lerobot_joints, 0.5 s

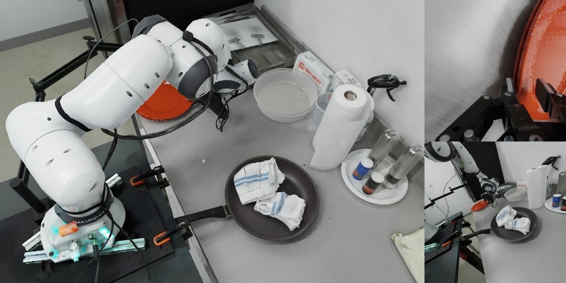R joints 15 69 15 -82 34 128 -48, 471 412 40, -48 51 -71, -50 51 70, 28. Camera 105 -470 1064, 27 52 -81, 89 -46 0
{"j1.pos": 15.0, "j2.pos": 69.4, "j3.pos": 15.2, "j4.pos": -82.1, "j5.pos": 33.5, "j6.pos": 128.2, "j7.pos": -48.3, "grip.pos": 34}

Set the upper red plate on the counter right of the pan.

{"j1.pos": 16.0, "j2.pos": 69.5, "j3.pos": 14.7, "j4.pos": -82.2, "j5.pos": 32.7, "j6.pos": 128.7, "j7.pos": -47.4, "grip.pos": 34}
